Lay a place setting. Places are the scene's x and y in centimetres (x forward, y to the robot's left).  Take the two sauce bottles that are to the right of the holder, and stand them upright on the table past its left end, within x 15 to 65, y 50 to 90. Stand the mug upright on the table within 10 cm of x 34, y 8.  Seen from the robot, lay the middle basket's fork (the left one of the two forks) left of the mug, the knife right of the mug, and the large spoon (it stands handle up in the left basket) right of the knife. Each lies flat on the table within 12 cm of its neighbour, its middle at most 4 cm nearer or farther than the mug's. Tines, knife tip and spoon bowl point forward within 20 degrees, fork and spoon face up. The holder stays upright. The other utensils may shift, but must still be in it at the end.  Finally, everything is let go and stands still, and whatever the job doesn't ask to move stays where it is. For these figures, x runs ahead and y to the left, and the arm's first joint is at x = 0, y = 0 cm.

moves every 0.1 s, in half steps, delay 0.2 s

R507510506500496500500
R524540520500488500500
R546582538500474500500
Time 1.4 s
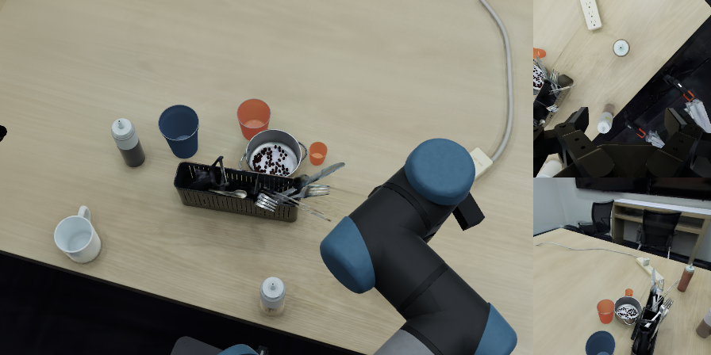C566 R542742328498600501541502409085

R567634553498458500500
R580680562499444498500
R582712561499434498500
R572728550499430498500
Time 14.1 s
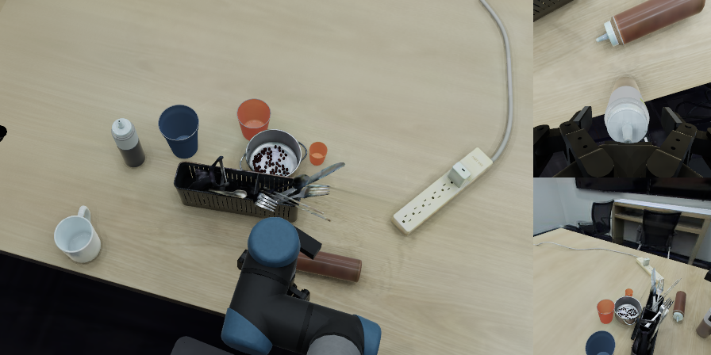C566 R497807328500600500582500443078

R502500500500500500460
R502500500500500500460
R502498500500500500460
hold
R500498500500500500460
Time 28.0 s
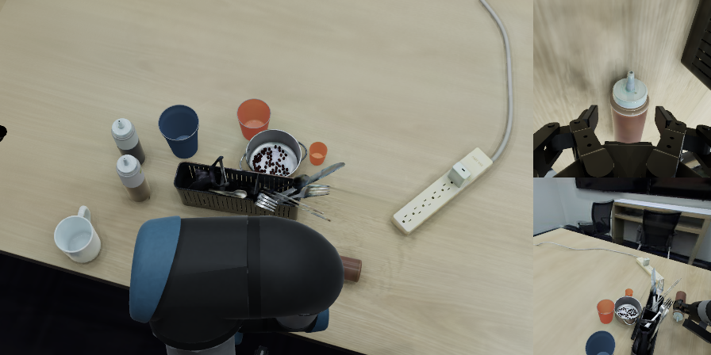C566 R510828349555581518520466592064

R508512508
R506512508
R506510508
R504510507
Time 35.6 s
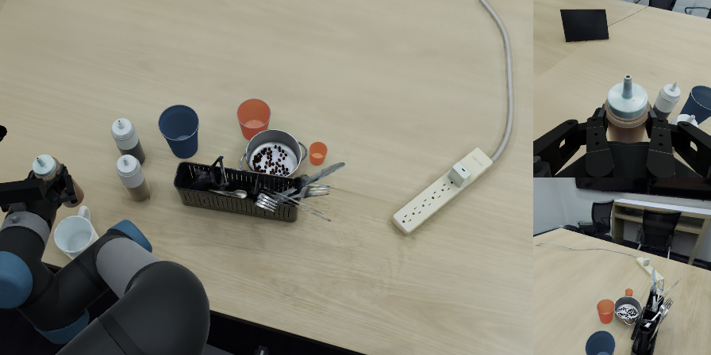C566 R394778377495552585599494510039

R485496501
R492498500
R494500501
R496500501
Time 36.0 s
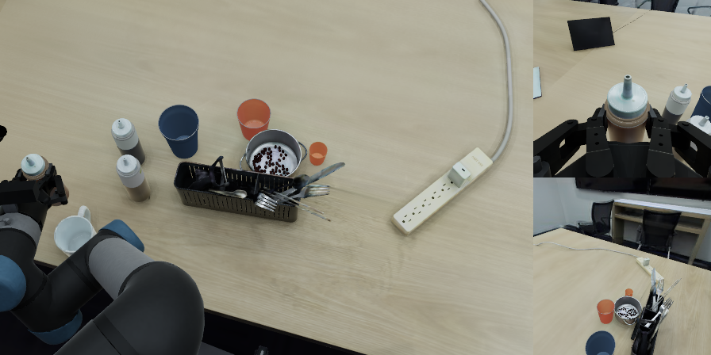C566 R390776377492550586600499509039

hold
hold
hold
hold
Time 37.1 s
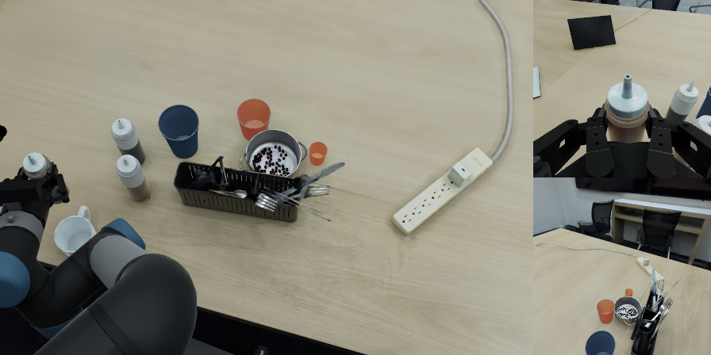C566 R389783381491550586600500510039

R534630566
R523582541
R515544522
R507520512
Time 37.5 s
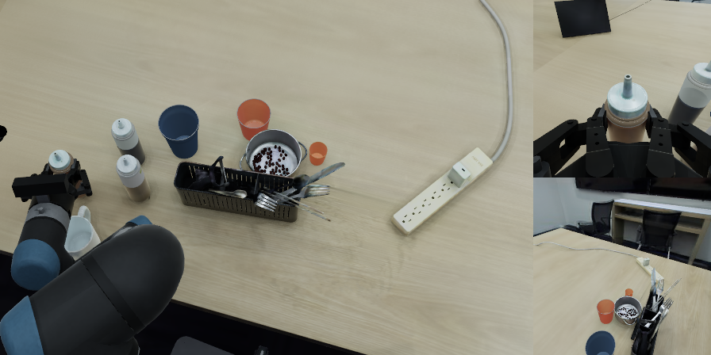C566 R393804392491550586600500510039

R504510507
R505504505
R503502503
R504502501
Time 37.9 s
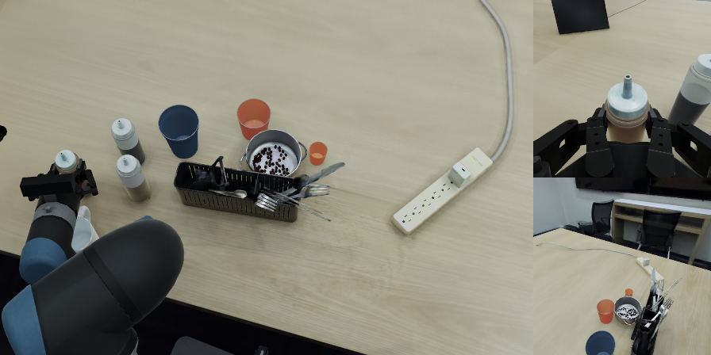C566 R394807394491550586600500510039

hold
hold
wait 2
R500504498498500500514
R500508498498500500505
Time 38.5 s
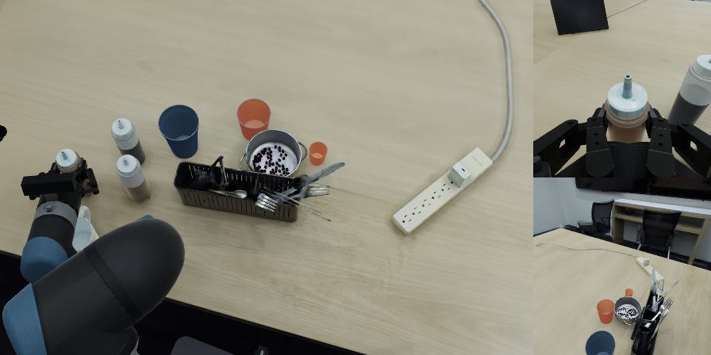C566 R394808394492550586600500510039

R500510498498500500510
R500510498500500500510
R500510498500500500530
R498506500500500500527
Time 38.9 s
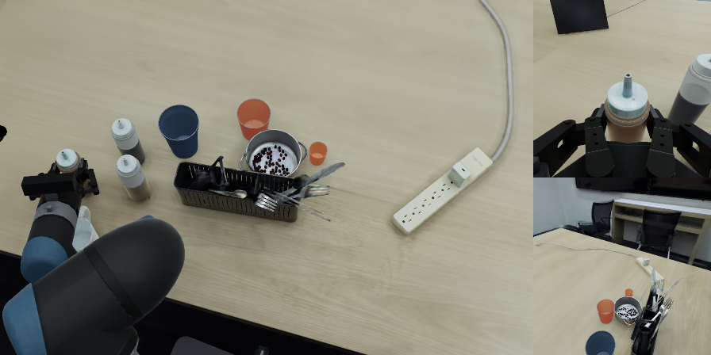C566 R394808394492550586600500510044

R500494492500500500524
R500482484500500500523
R500480482500500500509
R499470477
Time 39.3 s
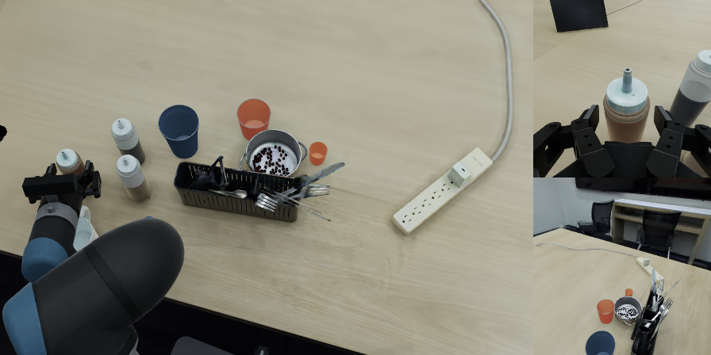C566 R395809394492551586600500509067

R498464473
R499460469
R498462473
R499462471
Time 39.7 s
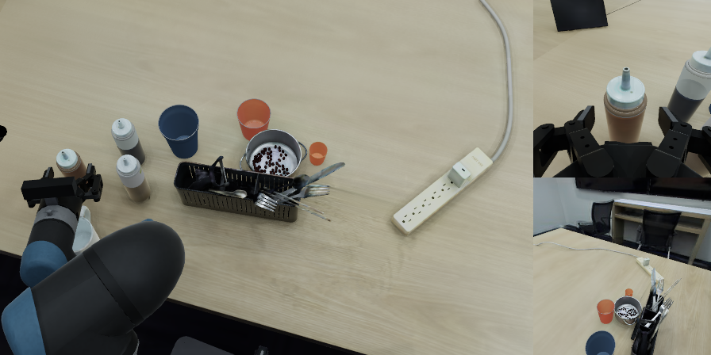C566 R395807391492551586600499509072

R499460471
R499458469
R498462473
R499464469502500500478
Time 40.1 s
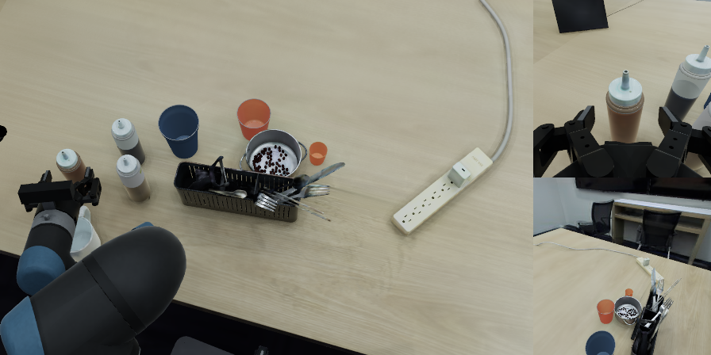C566 R396804388492551586600499509072

R498464467502500500478
R499470471502500500478
R497476479
R497482487501500502492
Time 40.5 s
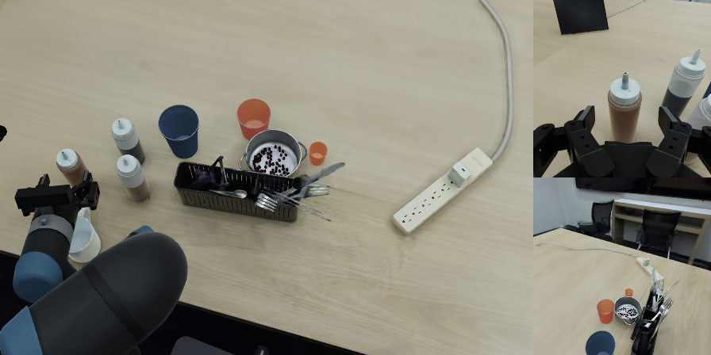C566 R396801384492551586600499509065

R496486493
R497488495
R497488497
R497490497
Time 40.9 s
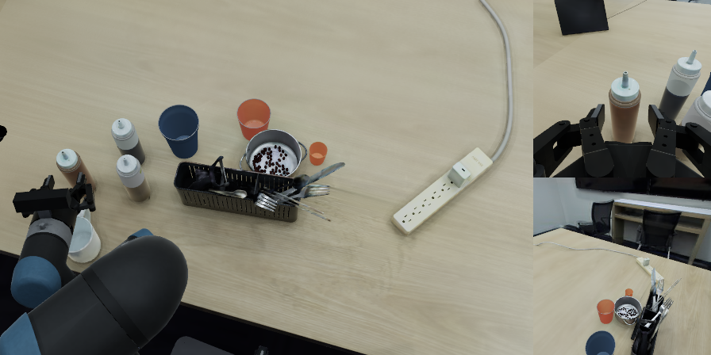C566 R396799382493551586600499509050

R496492499
R498494500
hold
hold
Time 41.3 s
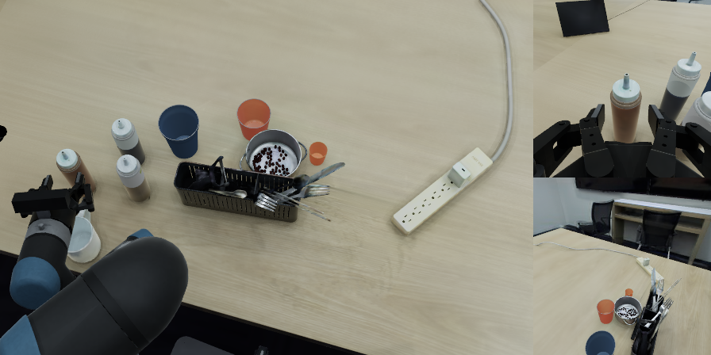C566 R396798382492551586600500509050

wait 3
R500504502
R499508504494498499500
R498514508488498497500
R496522509481496495500
R495528511471496493500
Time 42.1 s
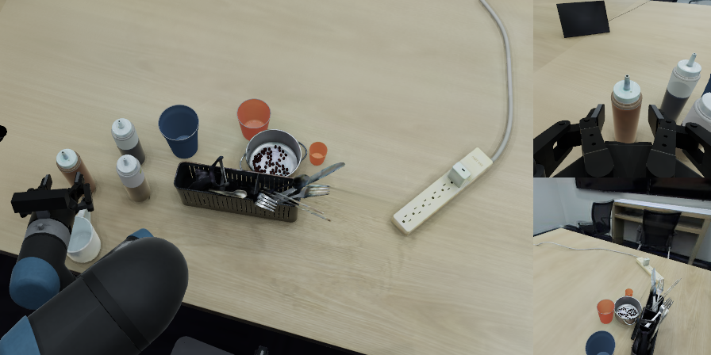C566 R395798382492551586600500510050

R498532510463496491500
R501538506455496491500
R506540501449498492500
R513542491442500492500
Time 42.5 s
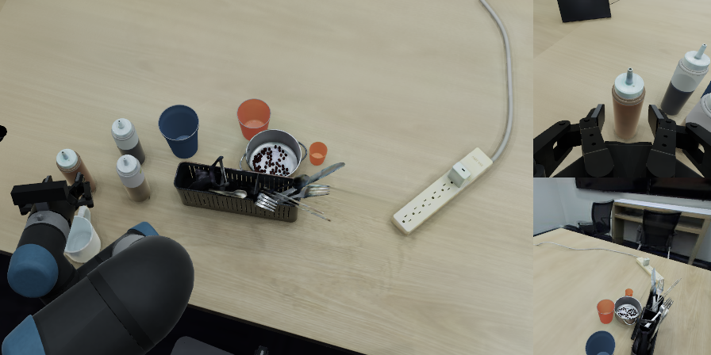C566 R395801383492560580599498511050

R519540480438502493500
R526534467433504494500
R534528455431506496500
R538520443429508495500
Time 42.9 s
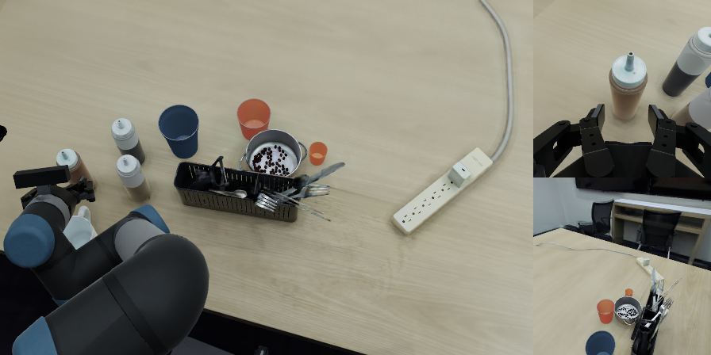C566 R396807382494577564599497513050

R543510432429510497500
R545500424431512498500
R544492420435514499500
R542484420441514498500
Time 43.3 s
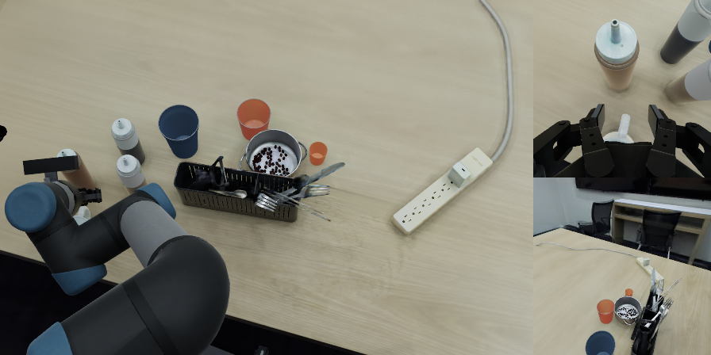C566 R399810377497591542599498511050

R539480423447514499500
R533476430453514499500
R528478443463512499500
R520480458473508500500
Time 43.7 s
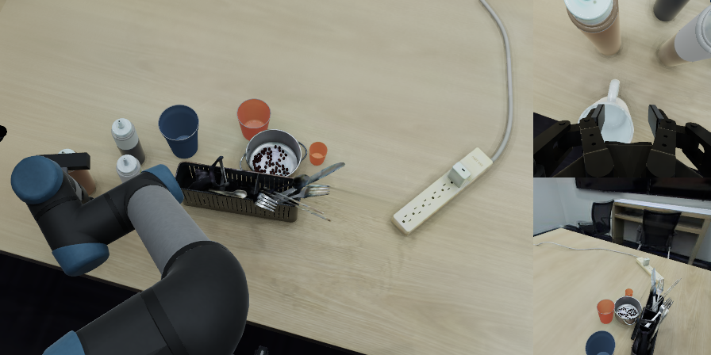C566 R405809366499599514600500505050

R513486472482506500500
R508490485490504500500
R504494493494502501500
R502496499
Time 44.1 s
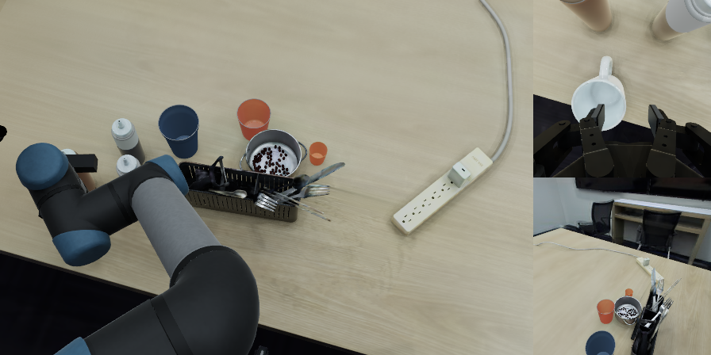C566 R408807360500600502600500502050

hold
hold
hold
hold
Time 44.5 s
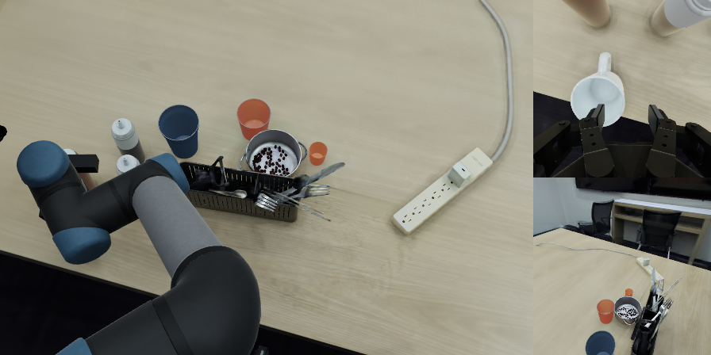C566 R408807359500600500600500501050

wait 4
R496534501
R492596500
R490630498
R493618494
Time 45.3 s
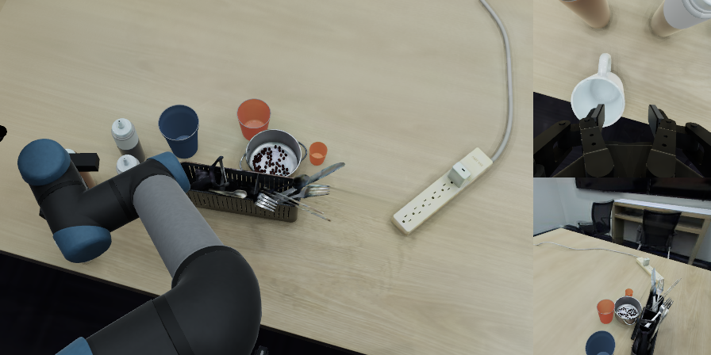C566 R408807360500600500600500501050

R496588493
R498554491
R500532492
R500520492
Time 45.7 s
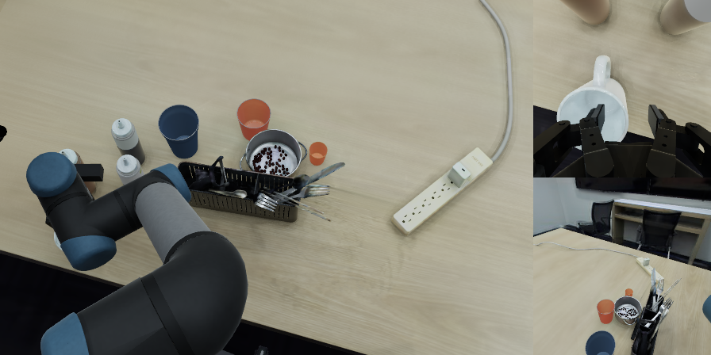C566 R407819360499600500600501501050

R500514492
R499510494
R501506496
hold
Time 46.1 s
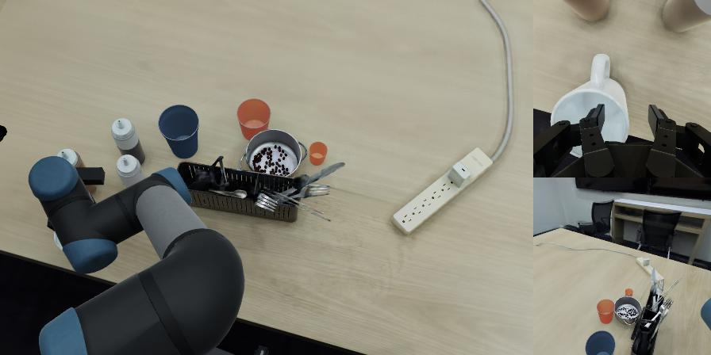C566 R407822360499600500600501501050

hold
hold
hold
hold
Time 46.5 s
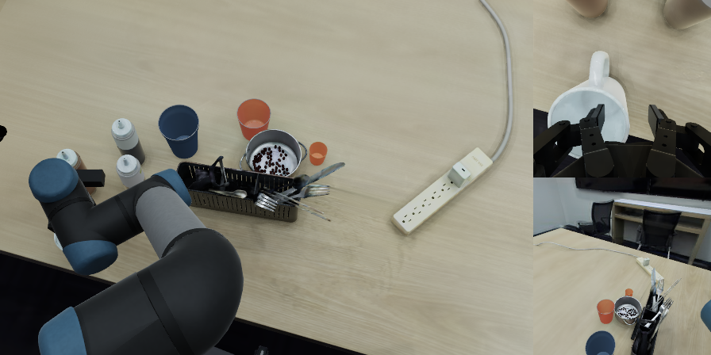C566 R407823359500600499600500501050

hold
R500496500500500500460
R500496500500500500460
R500496502500500500460
R500496502
R500496502502500500464
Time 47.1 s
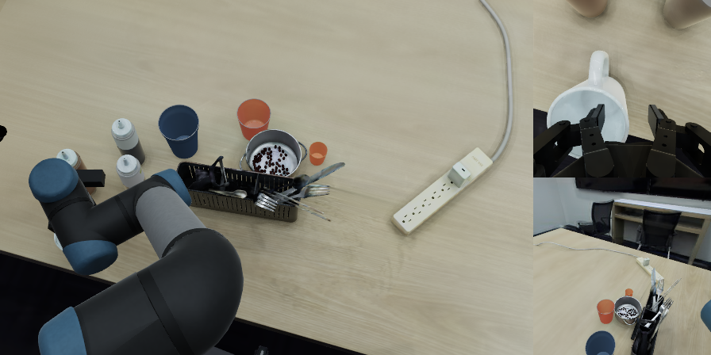C566 R407823359500600499600500501043

R500496502502500500479
R500498502502500500490
R500498502500500500490
R500502500500500500493
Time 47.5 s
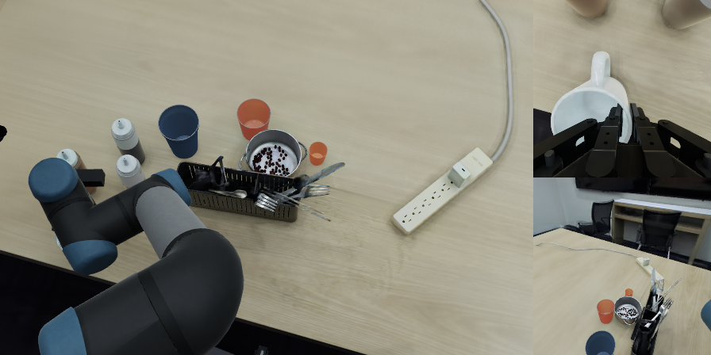C566 R407822359500600499600500501009

R500502498500500500493
R500502498500500500493
R510496500500504500493
R536478503500516500493
R577452506500536500493
R624422505500558500493
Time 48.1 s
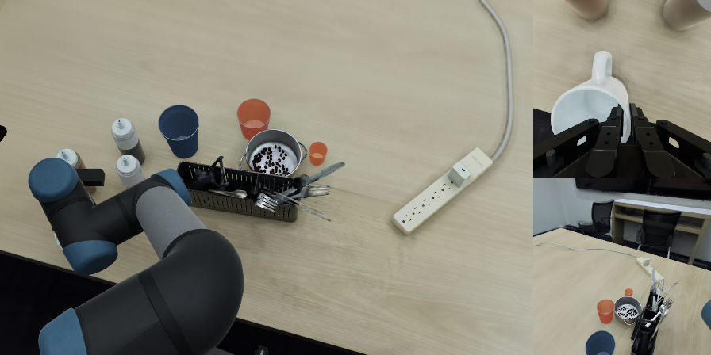C566 R407822359500600500600500500007

R671396498500582500493
R710380481500602500493
R738372459500618500493
R689402459500596500493
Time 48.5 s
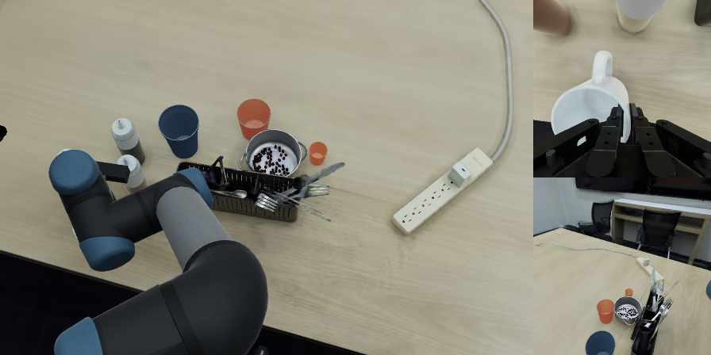C566 R420814360500600500598500479007

R696408438500604500493
R697418416500610500493
R705426391500624500493
R704438370500632500493
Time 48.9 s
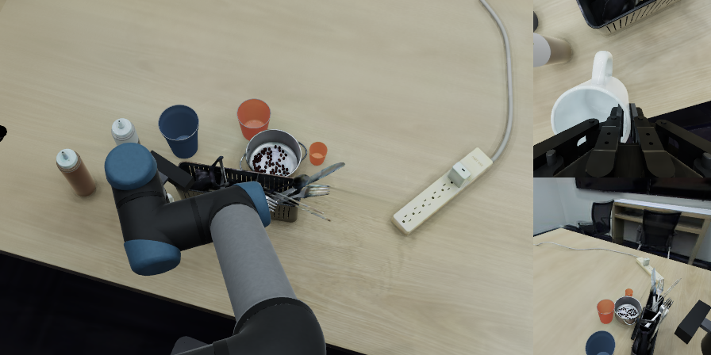C566 R446800355500600500579500439007

R687456358500632500493
R658474357500624502493
R626490368500610502493
R595502387500592502493
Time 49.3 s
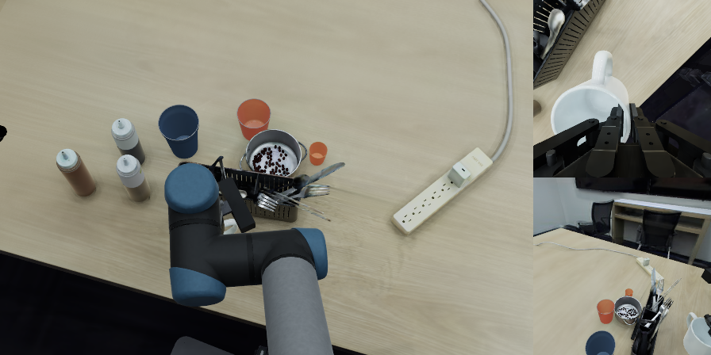C566 R470792341500600500538500408007

R563506417500568500493
R538508445500544500493
R520506468500526500493
R510504484500514500493
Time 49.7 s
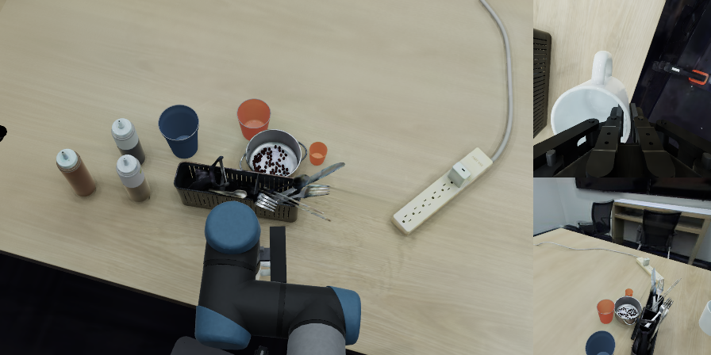C566 R483791327500600500499500400007

R506502491500506500493
R503502497
hold
hold
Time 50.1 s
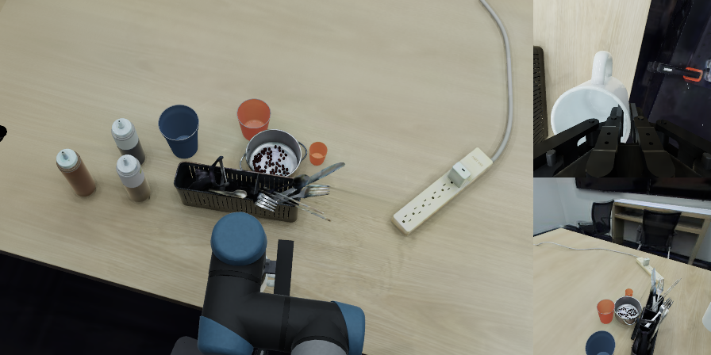C566 R485792325500600501491501400007

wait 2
R507504506500506502493
R526514521500522502493
R554530542500546502493
R590550563500572500493
R625572578500596500493
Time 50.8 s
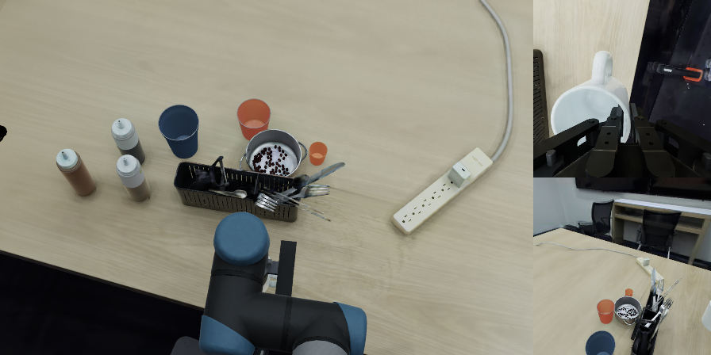C566 R486792325500600500487500401007

R659590582500616500493
R684604575500630500493
R697614560500638500493
R698616541500636500493
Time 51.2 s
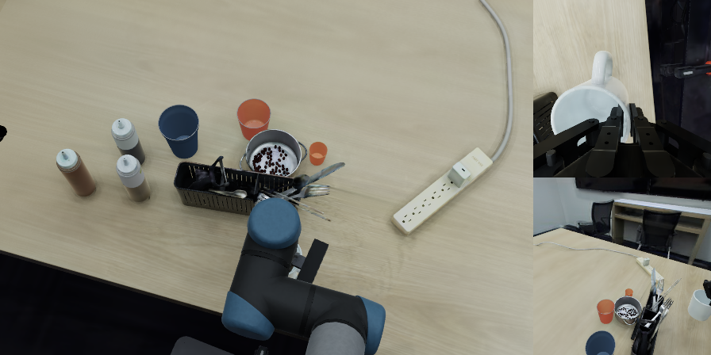C566 R497798332500600500458500409007

R686610522500626500493
R659596507500608500493
R622574498500582500493
R579548496500554500493
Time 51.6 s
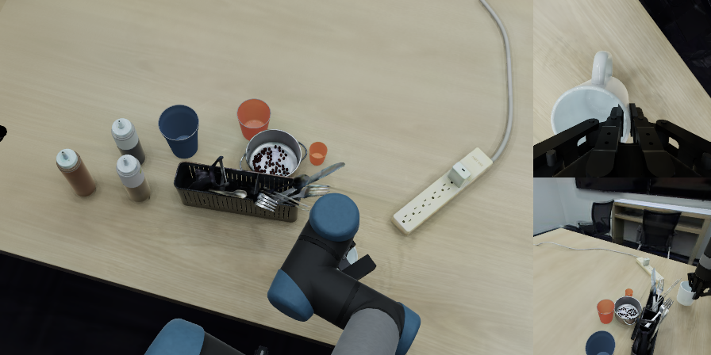C566 R523813340500600500413500451007

R546528497500530500493
R523516497500516500493
R510508500500506500493
R504504501
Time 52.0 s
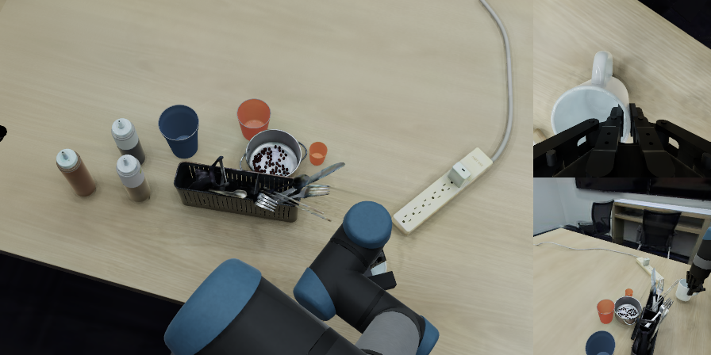C566 R534820340500600500403500476007

hold
hold
hold
hold
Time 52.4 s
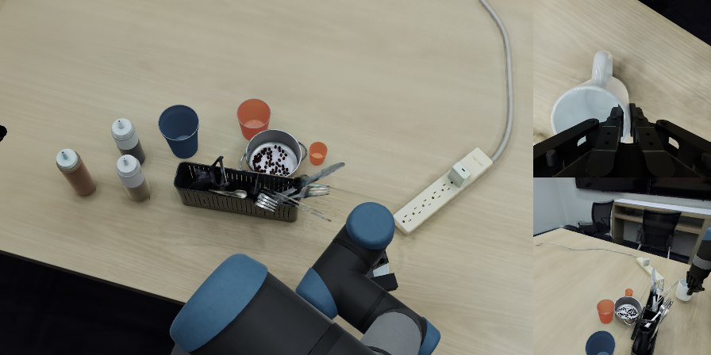C566 R535821339500600500402500478007

hold
R500500500500500500523
R500498500500500500523
R500498500500500500523
R500498500500500500523
R500500500500500500512
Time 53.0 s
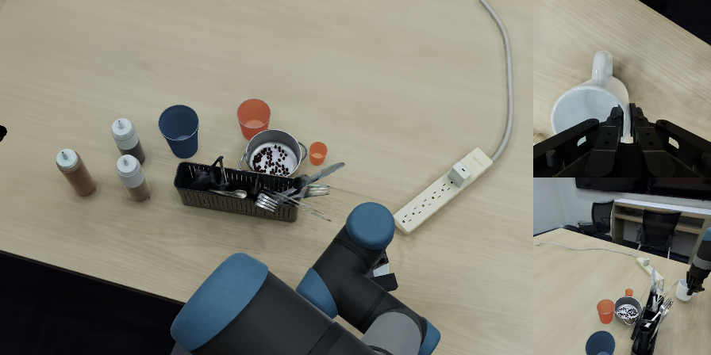C566 R535821339500600500402500478007

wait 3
R501492502
R506470508
R511436513
R514398518
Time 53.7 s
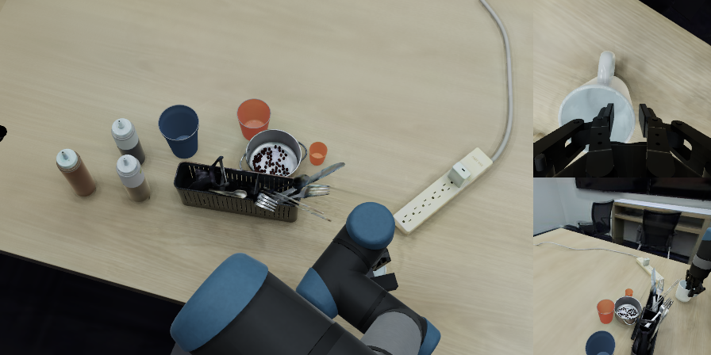C566 R535821340500600500402500478030

R514360518
R510330511
R502314500
R492314490
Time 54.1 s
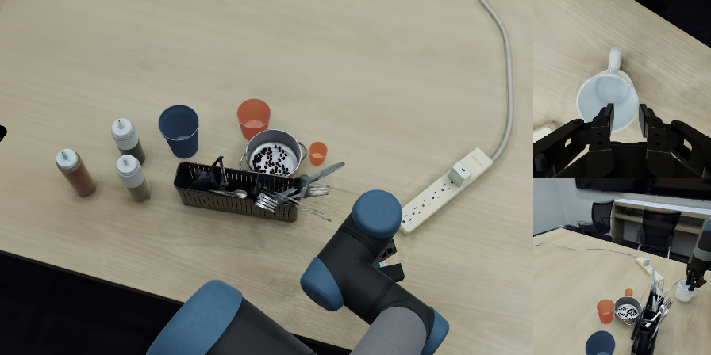C566 R537810342500600500402500478030

R486330482
R484368480
R487412485
R490448489
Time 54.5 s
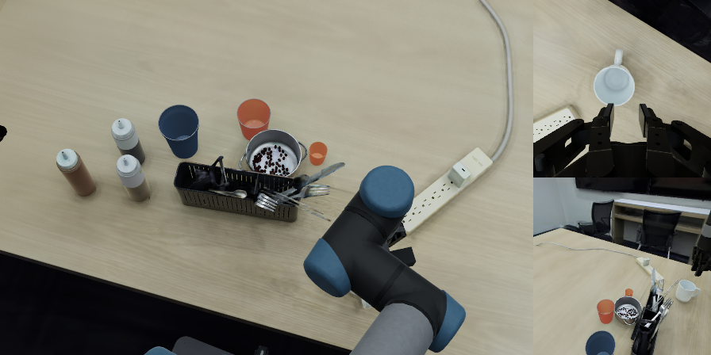C566 R537789341500600500402500478030

R496474493
R497488497
R499494498
hold
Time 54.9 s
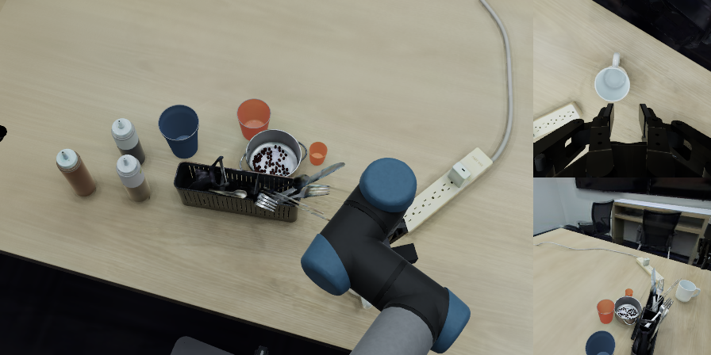C566 R535780340500600500402500478030

hold
hold
hold
hold
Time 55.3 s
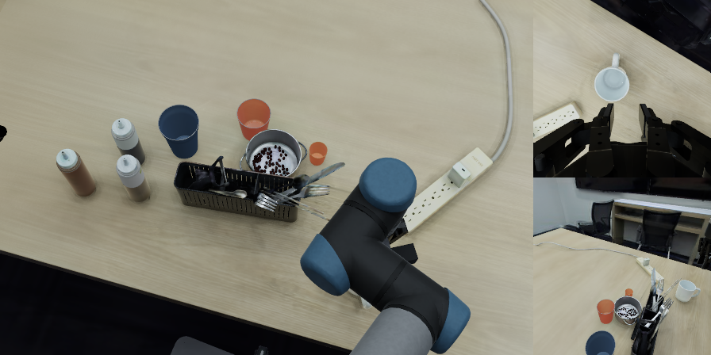C566 R535780339500600500402500478030

R498500508498498501500
R488500526492490508500
R470504555483478519500
R446508586473464528500
R419518614462452538500
R393530635454444545500
R368546645447438549500
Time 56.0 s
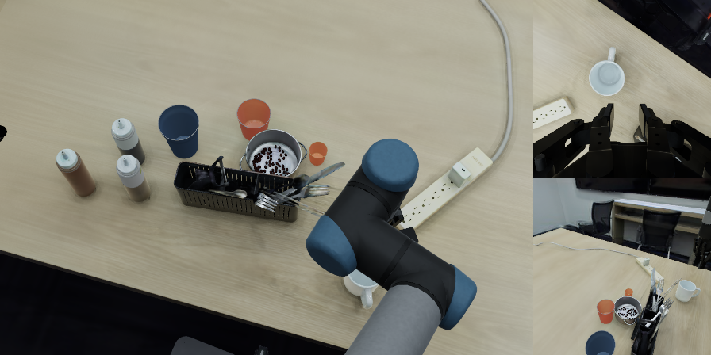C566 R532780345494600494405492471030

R348560644443438550500
R336572633441440548500
R337578615445444542500
R353576590450454535500
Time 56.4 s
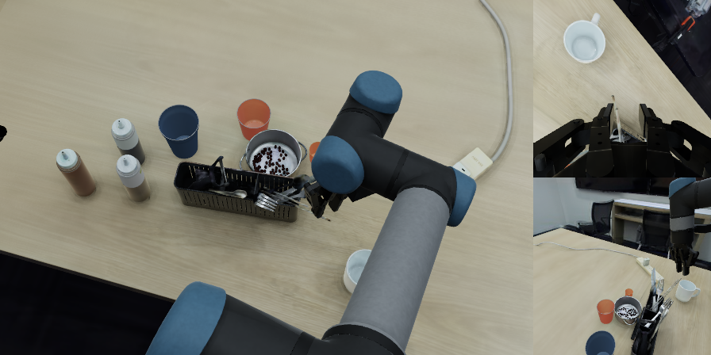C566 R518784362479593470418467453030

R382562562463466526500
R421544539475478517500
R452528521485486511500
R473518510492492506500
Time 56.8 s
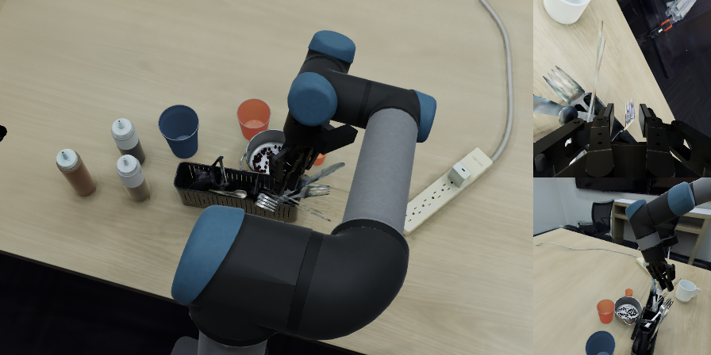C566 R501792374474581448435445447030

R487510503495496503500
R492508500
R496506499
R496504499
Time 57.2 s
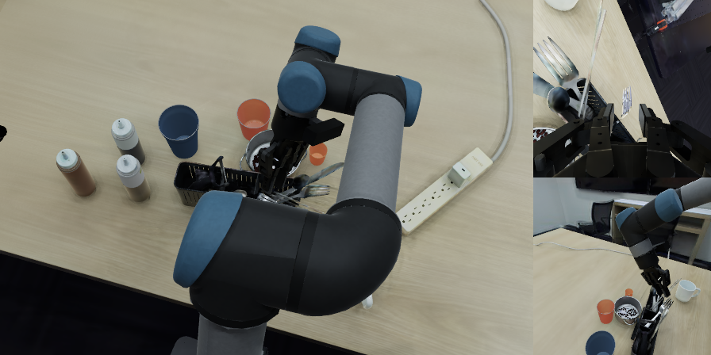C566 R497794376474578443439441447030

hold
hold
hold
hold
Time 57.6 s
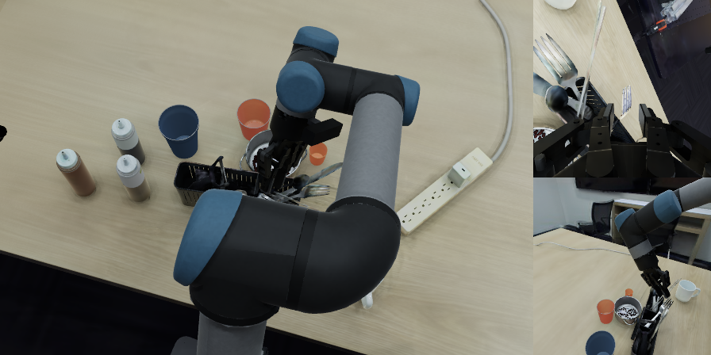C566 R496795376474577442439440448030

hold
R495518488
R484552463
R479568450
R482560455
R488542466
R493522480
R497510489
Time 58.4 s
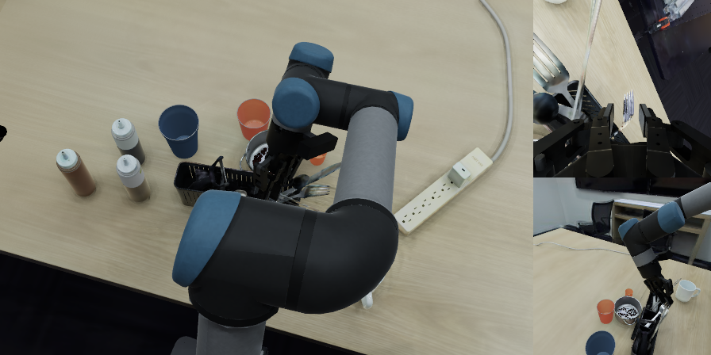C566 R494801371474577442439440448030

R497502495
hold
R500494502
R501494504
